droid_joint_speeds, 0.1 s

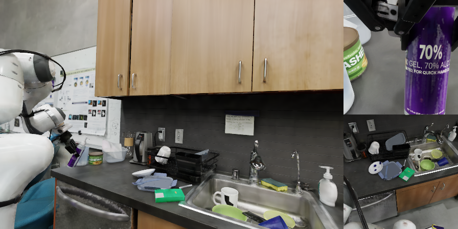R joints 63 24 -19 -106 -35 132 115, 537 410 240, 49 -27 -83, -66 -73 -15, 46. Camera -177 -547 504, 91 41 0, 41 -91 4

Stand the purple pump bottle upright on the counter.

[0.25, 0.09, -0.11, 0.00, -0.54, -0.21, 0.03, 0.92]
